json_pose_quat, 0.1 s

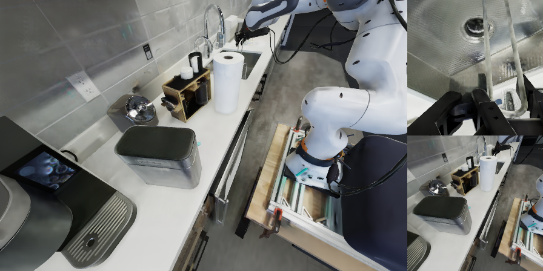R 581 -601 185, 43 -30 -85, 57 82 1, 34. Camera 189 489 539, 38 -52 -76, -85 -51 -8
{"arm": {"position": [0.581, -0.601, 0.185], "rotation": [0.261, 0.290, 0.918, -0.079], "gripper": 0.034}}

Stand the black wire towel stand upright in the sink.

{"arm": {"position": [0.587, -0.601, 0.179], "rotation": [0.285, 0.294, 0.908, -0.090], "gripper": 0.000}}
